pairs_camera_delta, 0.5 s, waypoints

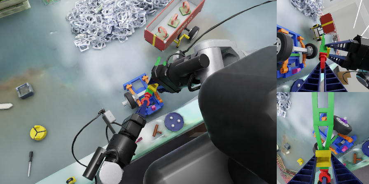R 56 -24 802, -45 11 89, 78 54 32, 33. L 22 39 777, 37 -80 48, 38 -34 -86, 9. Camera 918, 0 -35 -94

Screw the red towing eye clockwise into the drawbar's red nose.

R: position x=+0 y=+0 z=+0 rotation rx=+0.0 ry=-0.1 rz=+0.1 grip=-33 | L: position x=+1 y=-2 z=+0 rotation rx=+19.2 ry=-41.8 rz=+25.1 grip=-9
